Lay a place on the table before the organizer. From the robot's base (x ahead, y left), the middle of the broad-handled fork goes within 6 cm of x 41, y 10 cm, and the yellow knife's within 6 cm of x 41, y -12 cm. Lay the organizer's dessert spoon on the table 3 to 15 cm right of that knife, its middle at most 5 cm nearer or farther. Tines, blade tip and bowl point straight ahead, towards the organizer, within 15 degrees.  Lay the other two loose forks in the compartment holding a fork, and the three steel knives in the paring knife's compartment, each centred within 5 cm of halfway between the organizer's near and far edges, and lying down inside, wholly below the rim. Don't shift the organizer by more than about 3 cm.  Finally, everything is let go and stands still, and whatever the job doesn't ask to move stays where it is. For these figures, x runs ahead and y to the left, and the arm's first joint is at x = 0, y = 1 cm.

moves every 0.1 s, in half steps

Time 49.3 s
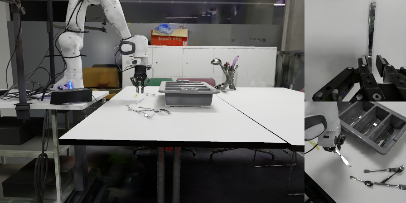C511 R484556604497600500597502478023e413402618

R510580493502496494500
R514554493502496494500
R516536495502496494500
R514522495500498494500
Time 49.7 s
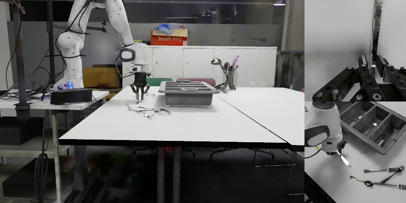C511 R485565603497600500598503479023e422407618

R512516495499498492500
R510510495499498492500
R508506495501498492500
R508502495502498494500
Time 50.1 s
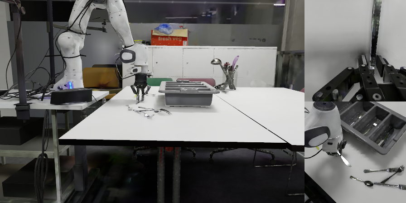C511 R485566603497600500598503479022e423408618

R506502496502498494500
R506502494500498494500
R506502496500498494500
R504502496
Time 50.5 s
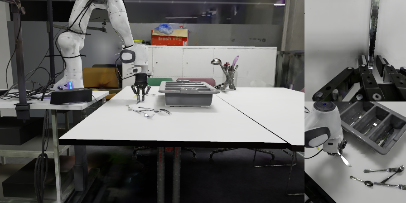C511 R486566603499600500598501479022e423408618

hold
hold
R496502500
R494502500
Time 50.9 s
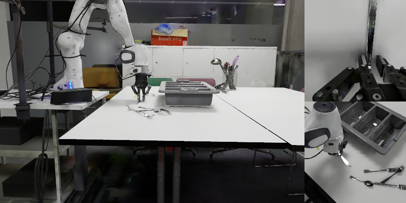C511 R487566603500600500598500480022e424409618

R494502500
R494502500
R494500500500500500477
R494500500500500502477
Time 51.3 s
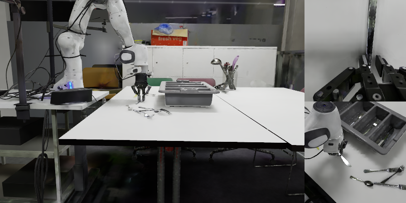C511 R487566603501600500598499480015e424409618

R492500501500500502480
R492500503500500502489
R492500503500500502491
R492500503500500502491
R492484503500500502491
R492470503
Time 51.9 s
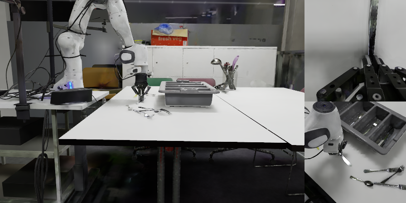C511 R487566603501600500598499480009e423408618

R502436496500494502491
R517402489500486502491
R546360473500460500491
R569330459500438498491
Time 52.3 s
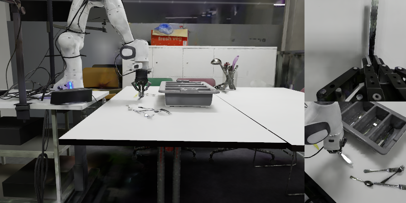C511 R488558602499600500600501490009e417405618

R590322443500416498491
R601326430500404498491
R610354418498396500491
R620382411498392500491
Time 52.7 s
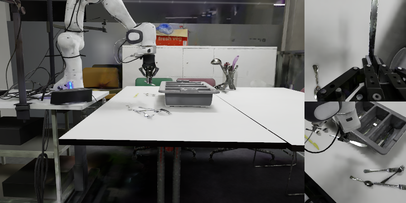C511 R501535594501600502593498537009e409400615

R629420406496390502491
R641450403496388502491
R655486398494388502491
R665512396496388502491
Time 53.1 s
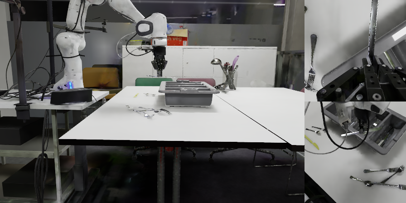C511 R518527582502600501558498581009e416405612

R672530391496396504491
R676536389496402504491
R667532393496426502491
R655526400496446502491
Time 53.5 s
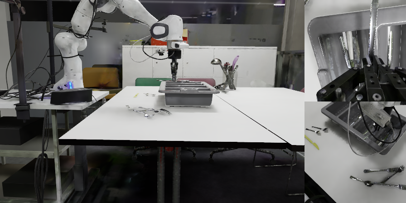C511 R538532570501600502516498599009e433419604

R626516418496470502491
R603508432496484502491
R571498451496492500491
R548490464
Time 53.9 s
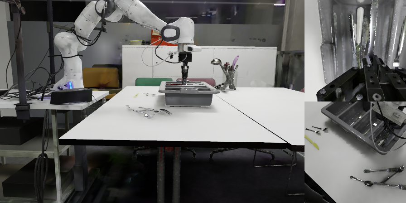C511 R550536563500600502507498600009e442431600

R530486474
R518482477
R514480479
R510482479
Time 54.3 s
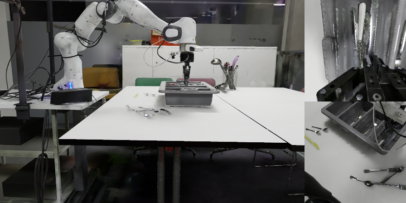C511 R552535562500600501506499600009e443434599

R511484481
R509490487
R506498494
hold
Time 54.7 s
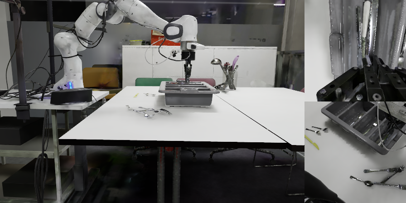C511 R553534559500600500505500600009e444435597

R500504504
R500502504
hold
hold
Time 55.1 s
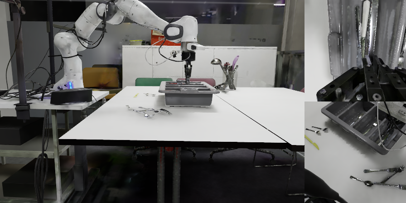C511 R553534560500600500506500600009e444435597

hold
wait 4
R498518502
R498538502
R498574502
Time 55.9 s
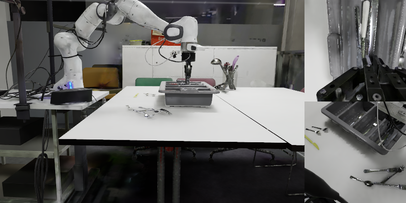C511 R553536560499600501506499600009e444436597

R498606500
R502616500
R504614500
R506588500
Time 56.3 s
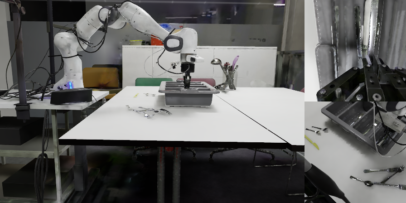C511 R552551560498600501506499600009e447442596

R508562499
R510532499
R510512497
R512502497
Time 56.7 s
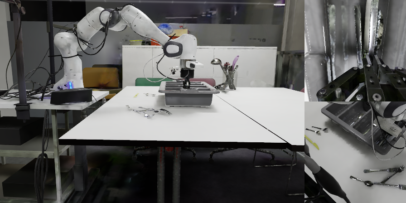C511 R552557560498600501506499600009e448445596

R512500497
R510500497
R510502497
R506502500
R504504500
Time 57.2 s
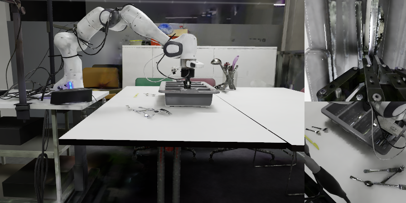C511 R553556560500600500506500600009e448445596

R500504500
R498506500
R496504500
R496502500
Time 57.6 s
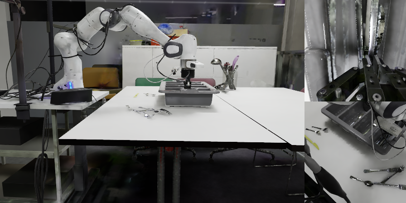C511 R553557560500600500506500600009e448446596

hold
hold
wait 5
R498496500500500500514
R498496500500500500514
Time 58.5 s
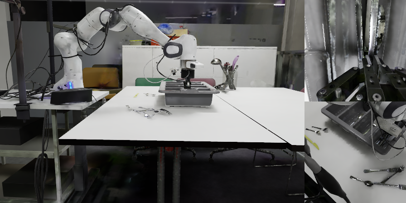C511 R553557560500600500506500600013e448446596

R498496500500500500514
R498496500500500502505
hold
hold
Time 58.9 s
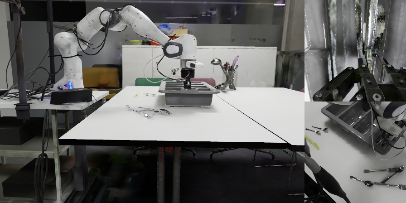C511 R553557560500600500506500600022e448445596

hold
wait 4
R498476502
R500452500
R500406500
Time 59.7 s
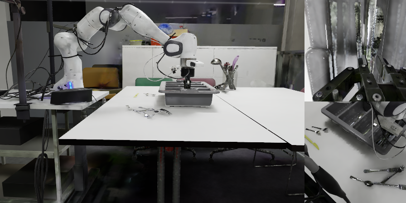C511 R553554560499600500506500600022e448443596

R498370498
R475364482500510498500
R449374464500518498500
R405416433502538500500
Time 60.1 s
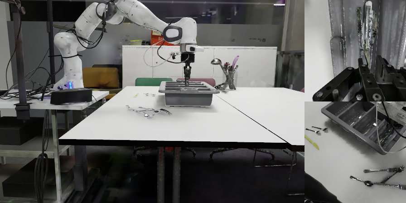C511 R551535557500600499511501599022e443434597

R369452413502552502500
R346484401504568500500
R340498401504578498500
R345504405504586494500
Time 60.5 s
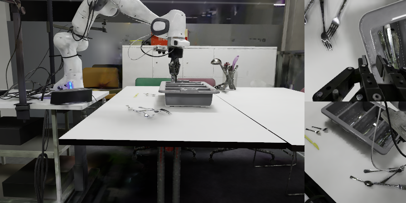C511 R529530540496600499543503590022e433422595

R349504407503588492500
R355510410501586490500
R359516410501582490500
R378528419499568490500
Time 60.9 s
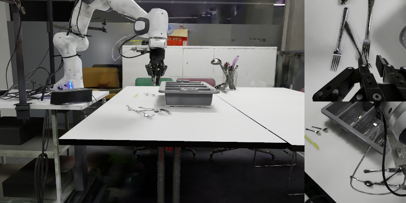C511 R506532524495600500576504565022e425415593

R394536428499556490500
R428534445499536490500
R453530459499522490500
R482516475499512490500
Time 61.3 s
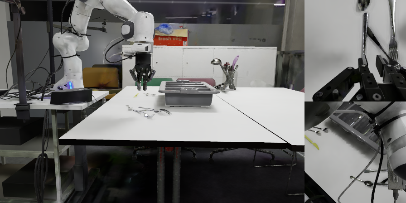C511 R491538516495600501587504549022e422414590

R503506486499508490500
R513498491497504490500
R517496491497504490500
R517496491497502490500
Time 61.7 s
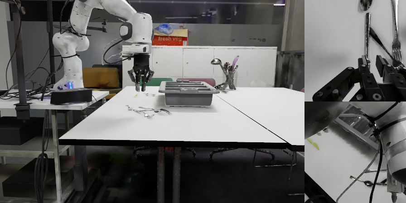C511 R490538516496600501588503548022e422414590

R518496493497502490500
R514496495499502492500
R508498497
R504500498
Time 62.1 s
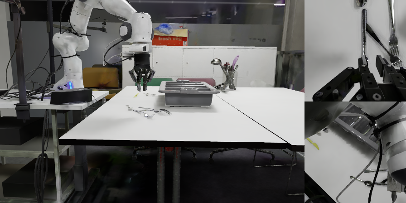C511 R492538515500600500589500546022e421414590

hold
hold
hold
R500520496500496500506
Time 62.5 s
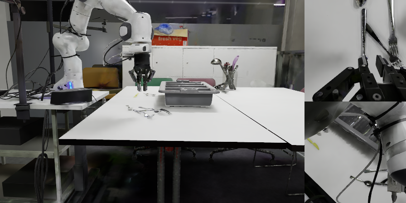C511 R492538515500600500589500547022e422414590

R500540496500496500506
R501578492500496500506
R505612488500496500500
R507630485
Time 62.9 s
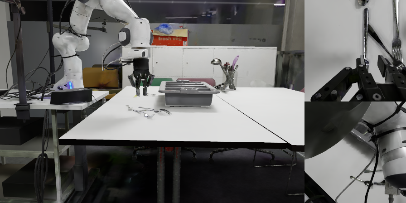C511 R491546515501600500588499548028e424416588

R509636485
R511612487
R515586487
R519558485
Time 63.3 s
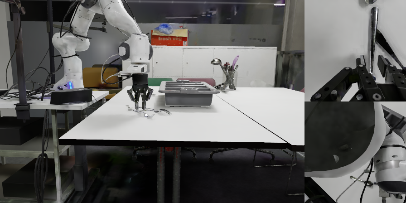C511 R490562515500600500588500548029e429423584

R521540484
R519526485
R517520487
R517516487
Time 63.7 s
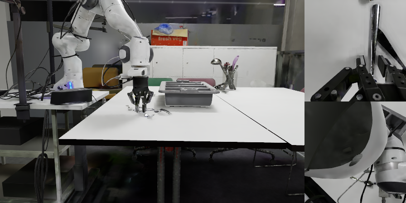C511 R491564514500600500588500548029e430425583

R515514489
R515514489
R515514489
R513514491
R510512493
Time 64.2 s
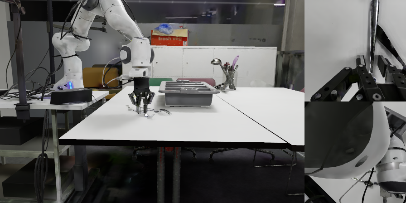C511 R492565513501600500587499549029e431427582

R504508496
hold
hold
R496496504
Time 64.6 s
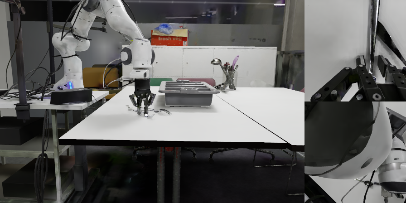C511 R493566512501600500587500549029e431428582

R496496506
R496496506
R496496506
R496496506
R496496504
R496496504
R496496504
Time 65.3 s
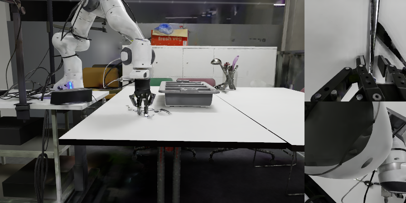C511 R493566513500600500587500549029e431428582

R496496504500498502471
R498496502500498502471
R498496502500498500473
R498496500498500500483
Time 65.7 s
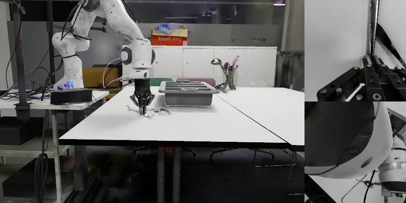C511 R493566513500600501587500549007e431428582

R498496500498500500492
R498496500498500500494
R498496500498500500494
R498498500498500500494
hold
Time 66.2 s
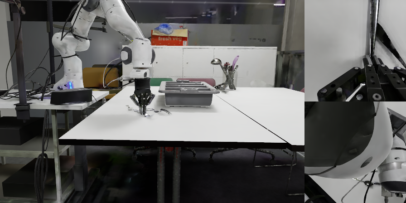C511 R493566513500600501587499549006e431428582

hold
hold
hold
R500486498
R500470498
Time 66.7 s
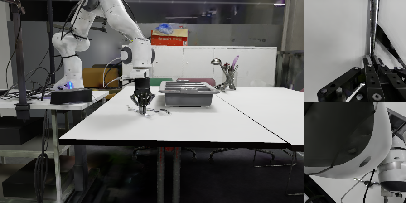C511 R493565513500600501587499549006e431427582

R506440506498496500494
R511416515500494502494
R529390544500484502494
R543370565500476502494
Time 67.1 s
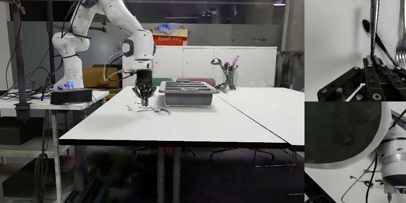C511 R497554516501600500584499554006e428422586

R559368590500464502494
R566372603502458504494
R577396617502450504494
R585418622502444504494
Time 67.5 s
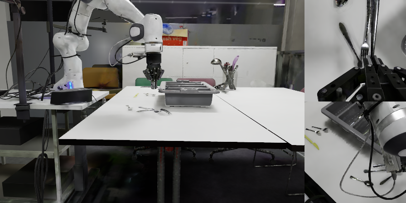C511 R508535531501600500571499570006e424414594

R593452625500440504494
R603476625500438504494
R609496622500438504494
R615508620500438504494
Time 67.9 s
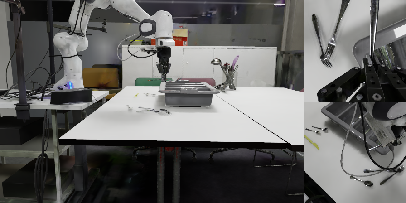C511 R522529553501600500546500589006e425412600

R621518615500442502494
R627524615500444502494
R629526613500450504494
R631528613500454504494
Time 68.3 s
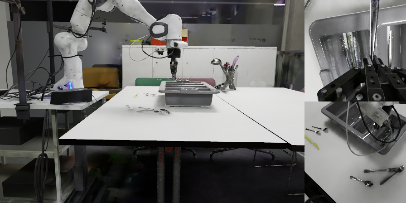C511 R537530574501600500520500598006e431416604

R624526599500466504494
R615526588500476504494
R593524561500486504494
R577522542500492502494
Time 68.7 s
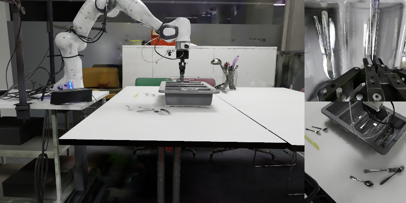C511 R550532589501600500506500600006e438424608

R553518516
R538516501
R525514492
R519512491
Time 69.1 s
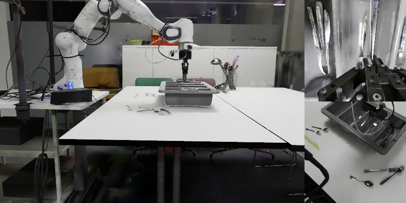C511 R554532591501600500505500600006e441427608

R515512491
R516512493
R516512493
R518506493
